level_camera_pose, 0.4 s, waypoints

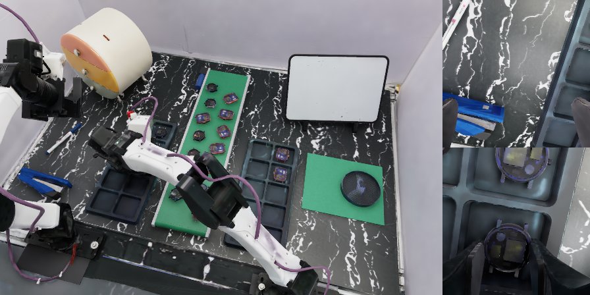R -220 864 516, 9 78 62, 100 -5 -8, 36. L -410 690 560, -1 86 52, 100 0 1, 89. Camera 888, 0 83 55, 100 0 0
R445716379509578562600495492036 L398672390499586552600500501089

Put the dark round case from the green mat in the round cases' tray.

R444715379506578563600498493023
